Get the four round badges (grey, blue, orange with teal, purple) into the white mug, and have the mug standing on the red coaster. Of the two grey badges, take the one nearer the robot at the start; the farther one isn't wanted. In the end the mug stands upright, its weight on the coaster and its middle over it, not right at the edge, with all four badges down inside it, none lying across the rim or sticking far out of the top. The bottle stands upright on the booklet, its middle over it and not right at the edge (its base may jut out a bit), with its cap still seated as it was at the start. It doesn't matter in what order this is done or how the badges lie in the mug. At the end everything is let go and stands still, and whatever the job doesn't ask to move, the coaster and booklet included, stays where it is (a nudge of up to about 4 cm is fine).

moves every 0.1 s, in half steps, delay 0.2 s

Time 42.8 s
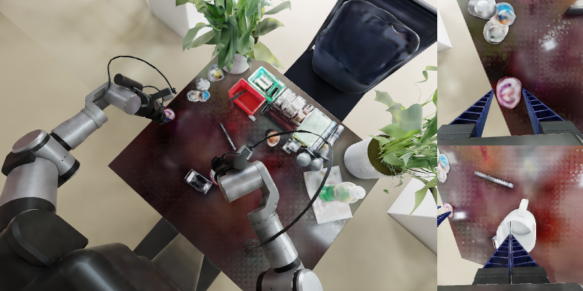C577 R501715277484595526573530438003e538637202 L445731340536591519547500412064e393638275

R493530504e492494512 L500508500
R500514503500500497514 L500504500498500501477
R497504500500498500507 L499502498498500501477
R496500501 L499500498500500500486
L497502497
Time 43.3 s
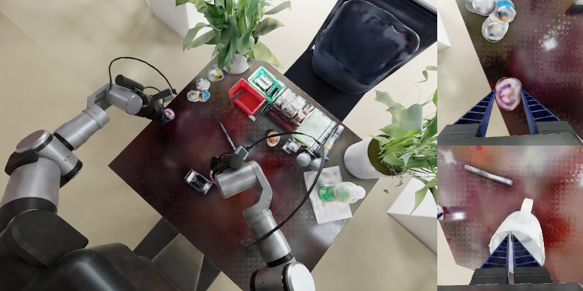C577 R500721278484595526573529438013e535637203 L445732341536591519547500412045e394639276

L497504497
L496502498
L496502498
R502484496 L496492498
R505468490 L496482498
R510452487 L501470502
R510444487 L505460506
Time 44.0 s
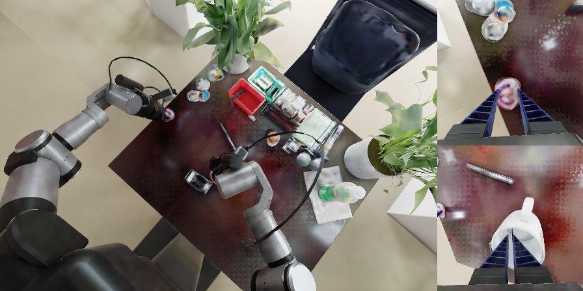C577 R500719278484595526573529439010e536637203 L444731340536592518547499412042e393638276

R508444488 L504458505
R508450488 L503460503
R505472493 L504474502
R502490499e510488502 L505490503
Re507490502 L504496502
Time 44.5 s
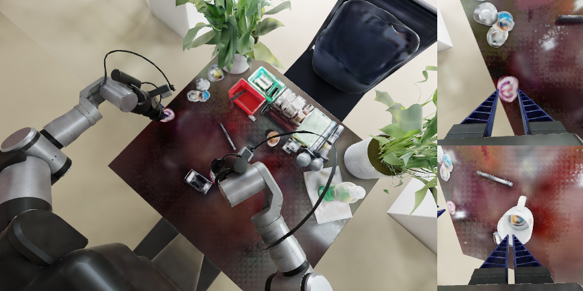C577 R502707274483595526573530439010e543634201 L444723340535592518547500412042e389635276

L503496503
L503496503
L503496503
L503496503
L503498503
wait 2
L501502502500500500523
L501508502500500500523
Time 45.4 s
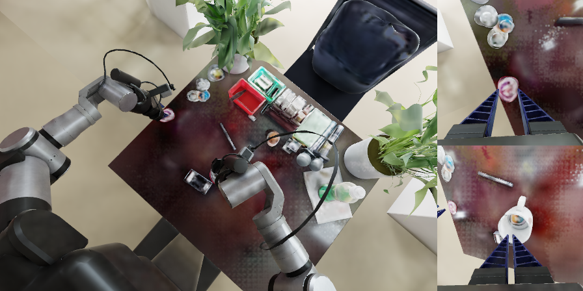C577 R502706274484595526573529439010e544632201 L445723340536592519547500412042e389635276

L502512499500500500514
L500514497
L499512498
L497512500
L499514498
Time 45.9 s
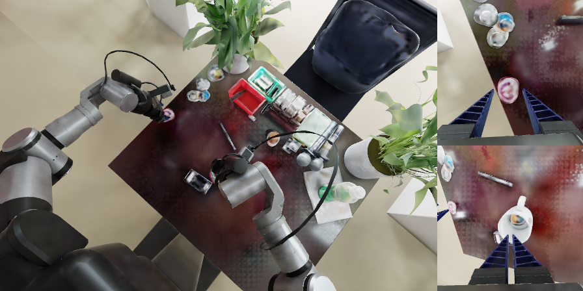C577 R502706274484595526573529439010e544632201 L445724340536591519547500412064e389636276

L499514498
L499512498
L500512500
L502512499
L499514498
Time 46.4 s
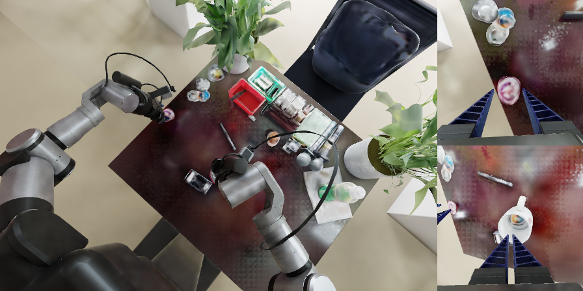C577 R502706274483595526573529439010e544632201 L444727341536591519547500412064e391637276

L499512498
L500512497
L502510499
L499512498
L500510500
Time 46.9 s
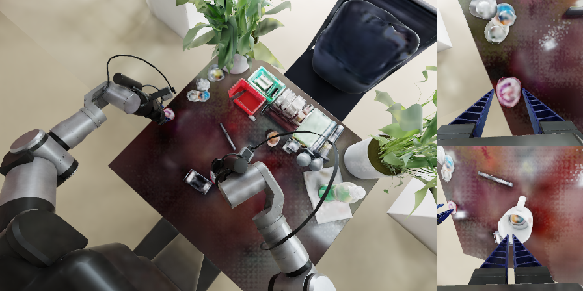C577 R502706274483595526573529439010e544632201 L444730340536591519547500412064e392638276

L502510499
L502510499
L500510497
L500510497
L502512499
